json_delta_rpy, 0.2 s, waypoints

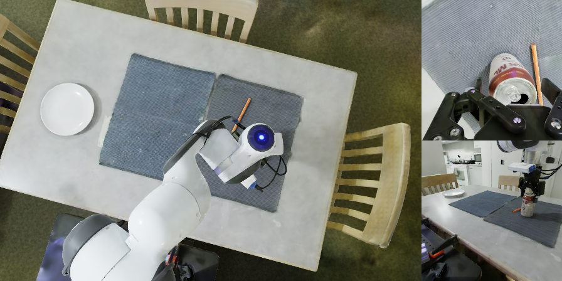R 552 -280 94, 0 1 -100, 47 88 1, 88. Camera 391 -190 1253, 14 3 -99, 26 -97 1

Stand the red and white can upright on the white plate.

{"arm": {"position": {"x": 5.1, "y": -3.1, "z": -1.2}, "rotation": {"roll": -0.1, "pitch": 0.0, "yaw": 0.1}}}
